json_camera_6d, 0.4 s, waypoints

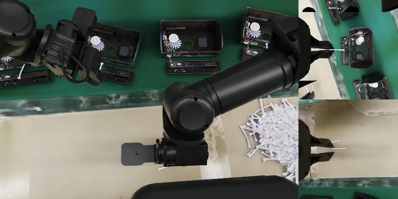R 61 155 730, 0 25 97, -3 -97 25, 20. L -162 -57 733, -1 25 97, 97 24 -5, 4. Camera 778, 0 -25 -97
{"right": {"position": [0.061, 0.155, 0.730], "rotation": [-1.000, 0.030, -0.011, -0.031, -0.968, 0.249], "gripper": 0.020}, "left": {"position": [-0.162, -0.057, 0.733], "rotation": [0.250, -0.936, 0.249, 0.968, 0.245, -0.052], "gripper": 0.004}}

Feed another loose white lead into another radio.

{"right": {"position": [0.059, 0.159, 0.732], "rotation": [-0.999, 0.036, -0.014, -0.038, -0.967, 0.253], "gripper": 0.021}, "left": {"position": [-0.162, -0.058, 0.736], "rotation": [0.240, -0.938, 0.252, 0.971, 0.234, -0.051], "gripper": 0.000}}
